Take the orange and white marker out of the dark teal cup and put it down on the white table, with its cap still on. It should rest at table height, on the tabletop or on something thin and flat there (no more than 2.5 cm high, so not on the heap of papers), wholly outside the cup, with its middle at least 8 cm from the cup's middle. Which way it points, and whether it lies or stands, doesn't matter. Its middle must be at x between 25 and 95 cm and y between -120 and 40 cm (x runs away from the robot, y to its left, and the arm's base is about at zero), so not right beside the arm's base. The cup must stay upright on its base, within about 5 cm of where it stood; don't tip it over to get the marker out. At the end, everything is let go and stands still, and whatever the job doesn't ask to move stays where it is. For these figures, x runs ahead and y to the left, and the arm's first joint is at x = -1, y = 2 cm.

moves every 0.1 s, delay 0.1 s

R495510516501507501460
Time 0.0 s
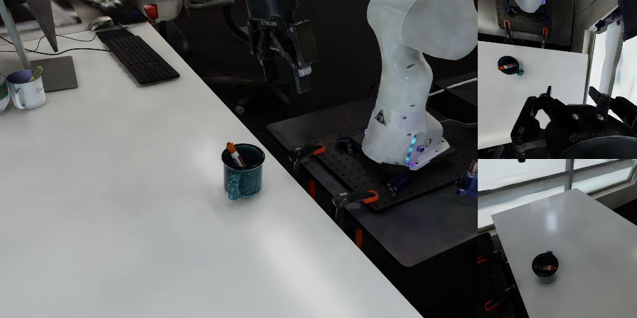C536 R522586420523596487547477415088e604501498

R490521533503513502460
R483533552505523504460
R480540566507530506461
R480543571508535508470
R482543572509537508480
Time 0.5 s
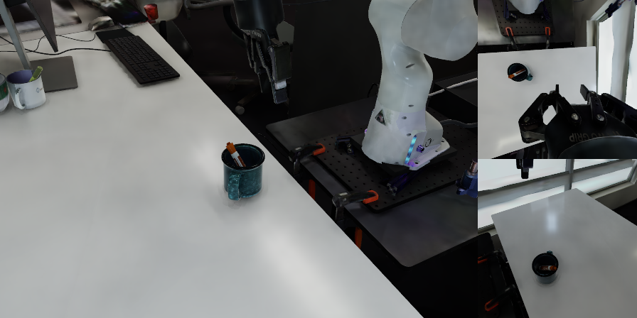C536 R515598436518598487525483405045e606502499

R484544570509539509490
R485544568509539509500
R485546566510540509500
R485548565510540509500
R485552562510539508500
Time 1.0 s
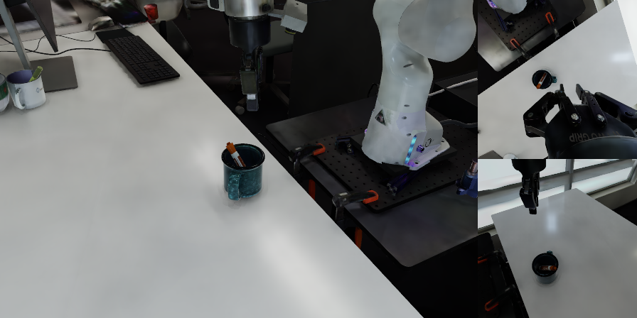C536 R508616460504600492477494403034e609502498

R484556559510538508500
R485562552509534506500
R485566545508530505500
R488562532506520503500
R490556521504512502500
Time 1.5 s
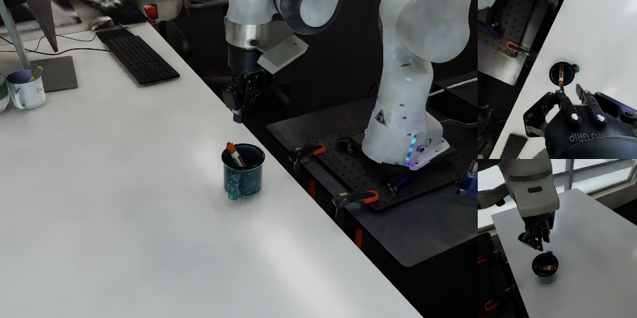C536 R503637480495600502441499419034e601501494

R493538510502506501500
R495521504501503500500
R496508501
R495500501
R494497501
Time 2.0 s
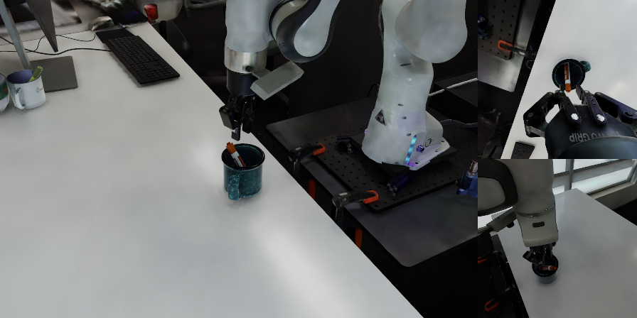C536 R503647482496600503438500422034e589502493

R494497501
R495498501
R497499501
hold
hold
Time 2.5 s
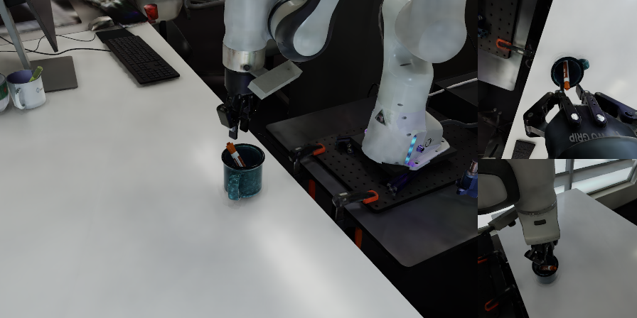C536 R501646482495600504437500422034e589502492

hold
hold
R501515497500501500500
R502527495500502500500
R503528495
R504532497
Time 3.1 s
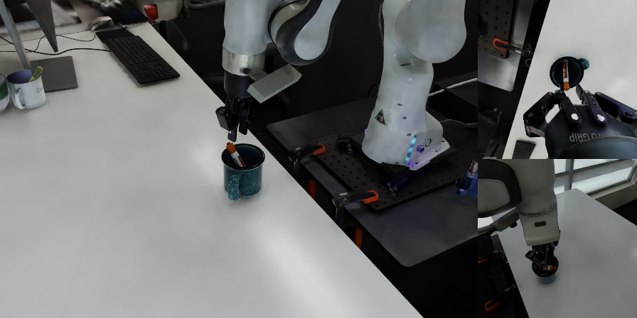C536 R501650481494600504436500423034e585502492

R503531500
R501528501
R501521501
R500517501
R499514501
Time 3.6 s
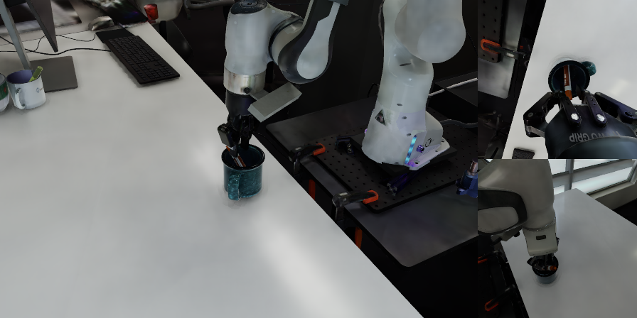C536 R502659481495600504436500423034e575504491

R498512502
R498512502
R498512503
R498512503
R498512504
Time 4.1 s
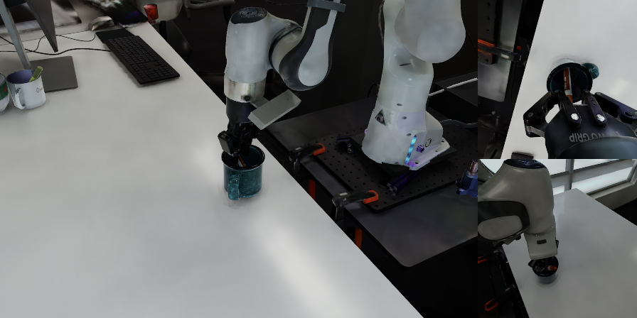C536 R502663480495600504436500423034e571506491

R498509505
R498506505
R498503504
R498501504
R498501504
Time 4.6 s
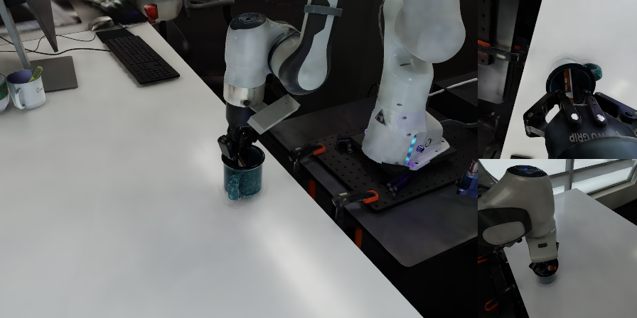C536 R502665481495600504436500424034e568507491

R499500503
hold
hold
hold
hold
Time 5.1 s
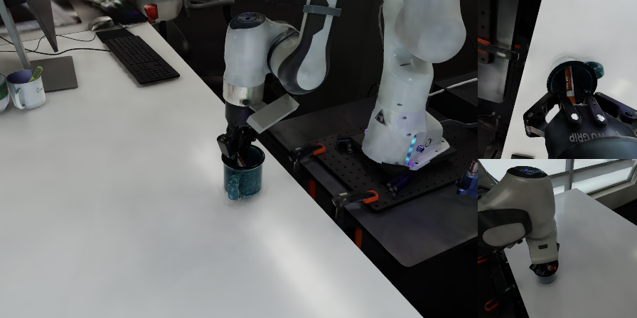C536 R501666481495600504435500424034e567507491

hold
hold
hold
R500500500500501500466
R500500500500501500466
R500500500500501500470
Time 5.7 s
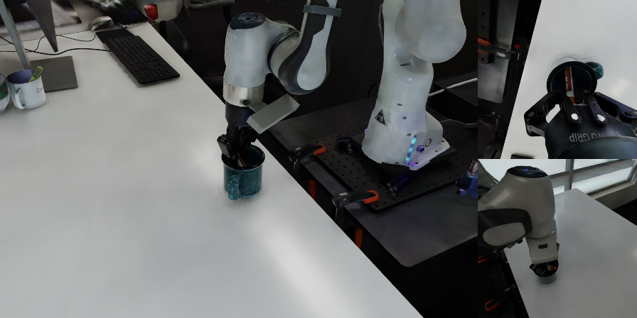C536 R501666481495600504435500424021e568507491

R500500500500500500479
R500500500500500500484
R500500500500500500484
R500500500500500500484
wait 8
R501487503
R501473506
R497453509
R494436512
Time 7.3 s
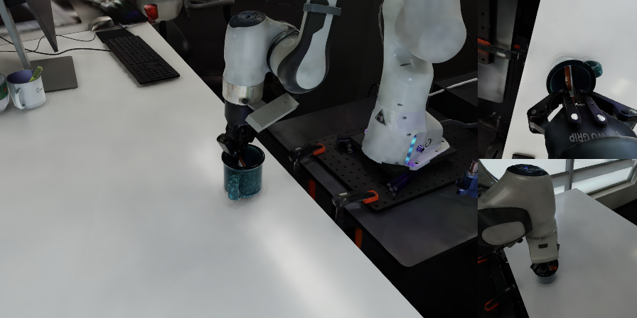C536 R500663482495600504434500425017e572506492

R489424508499498499490
R486418503498498498490
R482430482494498493490
R478445462490498488490
R477470443485497483490
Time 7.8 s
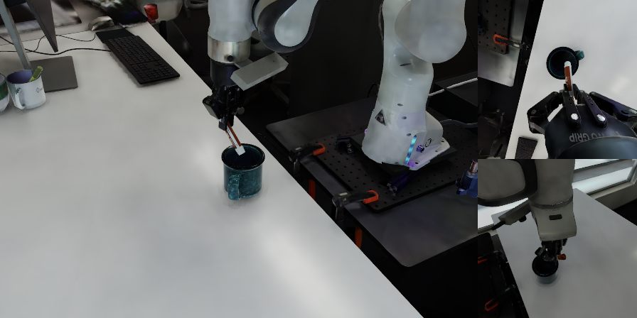C536 R493638481498600502433500426017e585502492

R475490434482497480490
R475511434481497478490
R475524437480497477490
R476536441480496476490
R477542444479496477490
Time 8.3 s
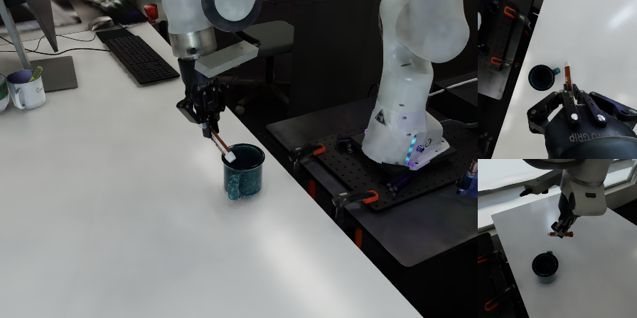C536 R486636462518597484433501426017e573506490

R479549448478497477490
R481553451478497477490
R483557459478498479490
R484558464479498481490
R487553472481499485490
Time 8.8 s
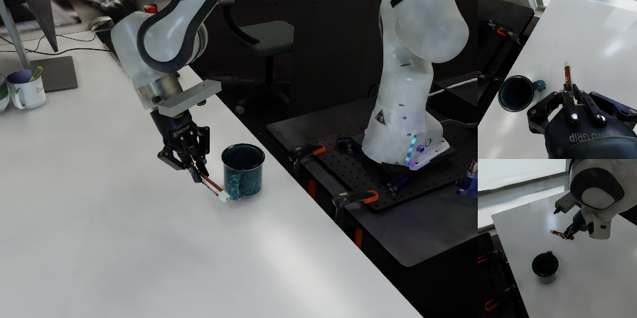C536 R482656448543584467434504425017e545522486

R489547476483499488490
R490536480486499492490
R491526482489500495490
R492516484491500498490
R494509485492500499490
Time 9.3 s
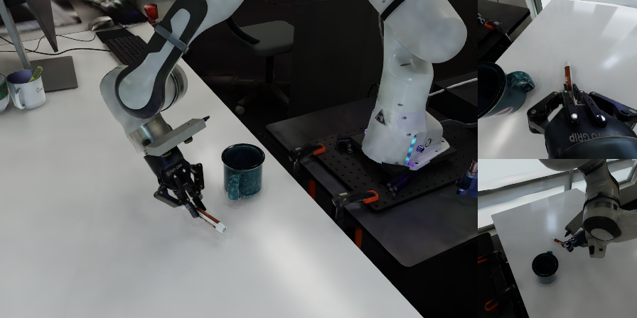C536 R480676445553575460435505424017e528540486

R495503486492500500490
R495501487492500500490
R495500487492500500490
R496499488493500500490
R496497488493500500490
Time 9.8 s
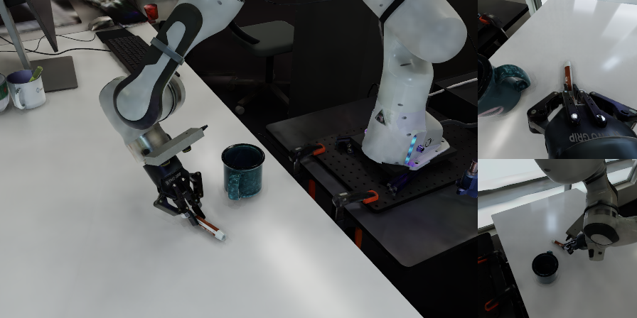C536 R480681444554574459435505424017e526545486

R496496488493501500490
R496496488493501500490
R496496488493501500490
R497496488493501500490
R497496491494500500490
R498495494496500500490
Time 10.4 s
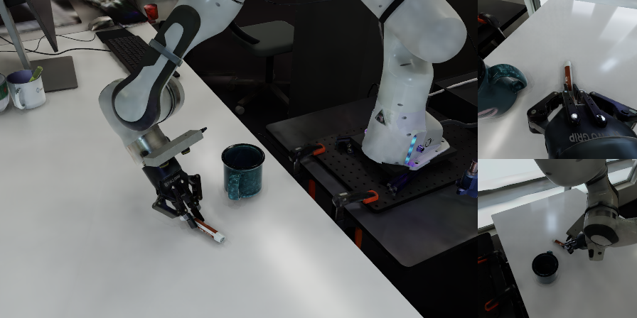C536 R479681442554572456435502424017e525546487

R500495497
R501496499
R502497500
R502498500
R502498500
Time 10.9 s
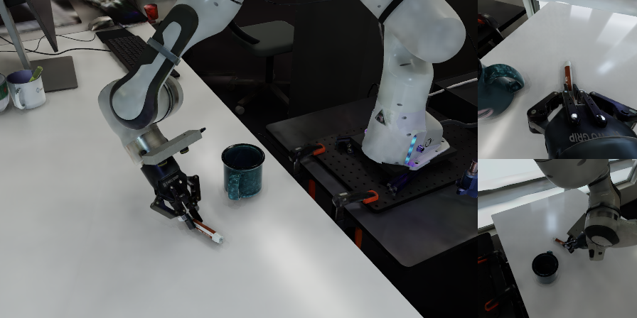C536 R478680441554571454435500424017e525546488

R501498501
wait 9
R502501501
R502501501
R502501501
R502500501501500500540
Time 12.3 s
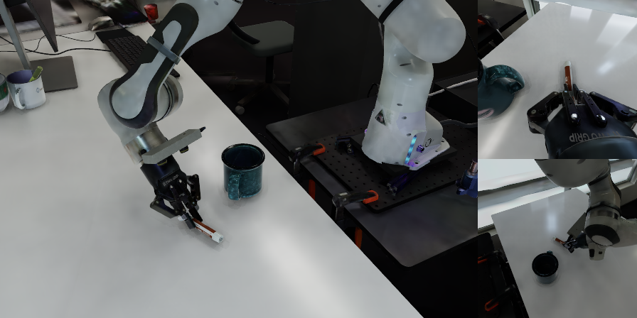C536 R478680441554571454435500424017e525546488

R501500501501500500540
R500494501501500500540
R500489501501500500540
R500470501501500500540
R500453501501500500540
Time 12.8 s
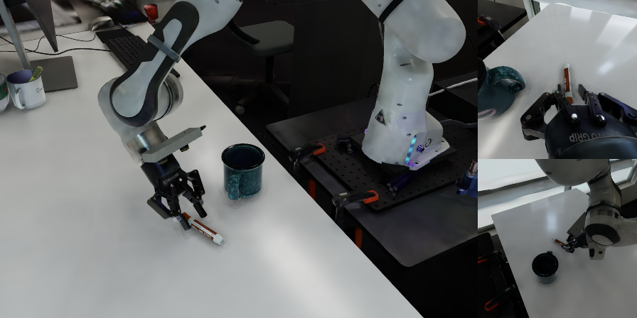C536 R478678441554571454435500424050e526544488

R501437500501500500533
R501428501501501500524
R502446501501501500514
R503469502502501500505
R504490502
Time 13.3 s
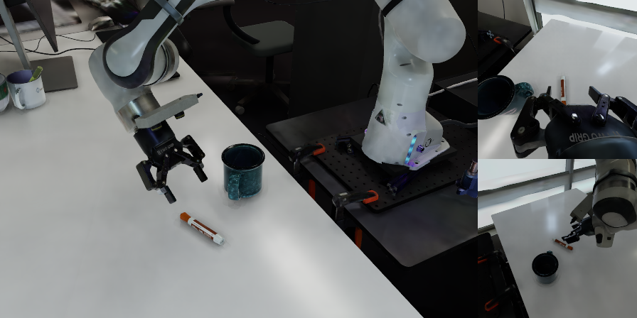C536 R477655441553571454436499424088e533533488

R504503501
R503507501
R500506501
R498505500
R496504500
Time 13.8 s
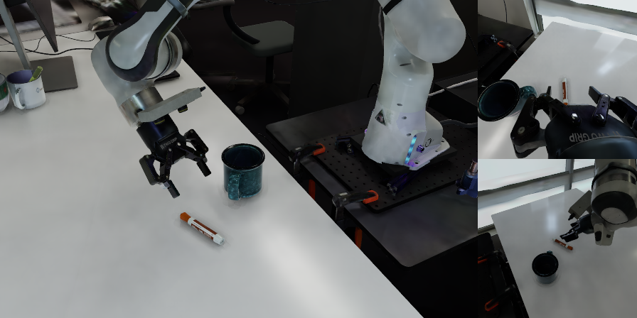C536 R479655441554571454435500424088e535531488

R496504499
R496503499
R496503499
R496502499
R497501500
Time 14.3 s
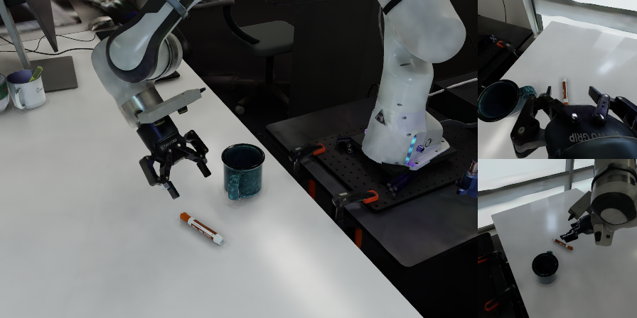C536 R479656441554571454435501424088e535531488

R497500500
hold
hold
hold
hold
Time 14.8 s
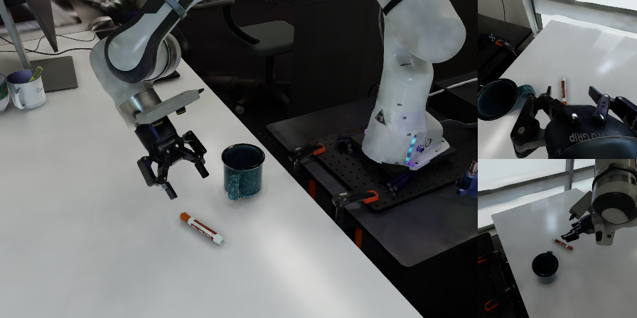C536 R478656441553571455435500424088e534532488

hold
hold
hold
hold
hold
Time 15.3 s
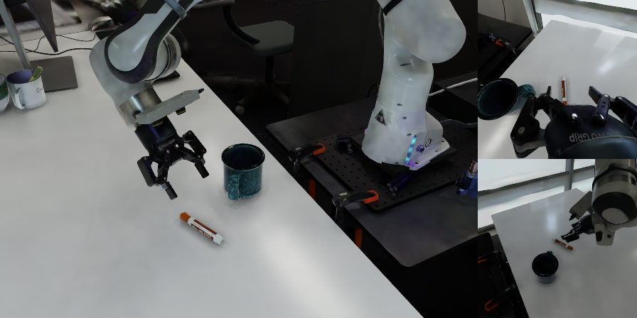C536 R478656441553571455435501424088e534532488

hold
hold
hold
hold
hold
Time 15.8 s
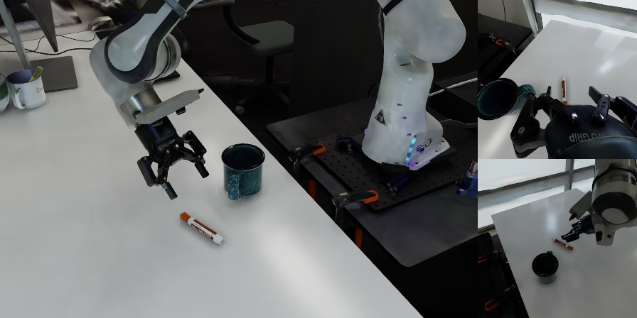C536 R478656441553571455435501424088e534532488

hold
hold
hold
hold
hold
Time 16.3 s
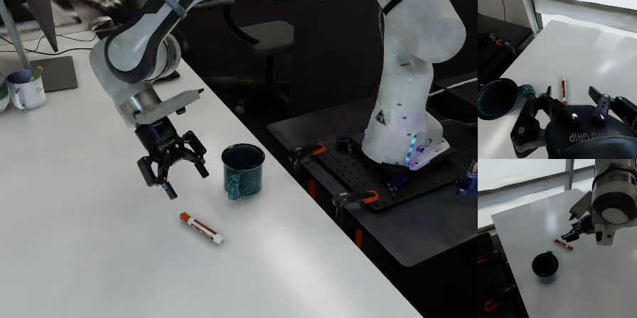C536 R478656441553571455435501424088e534532488

done
